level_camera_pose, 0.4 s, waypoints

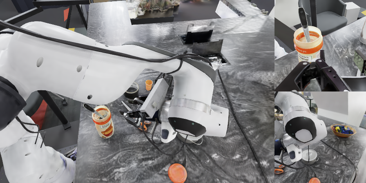R -42 516 340, -80 42 42, 47 2 88, 55. Camera 697, 0 78 63, 100 0 0
R489629335420542542547502588055

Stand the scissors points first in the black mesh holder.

R501657346454571554577500564054
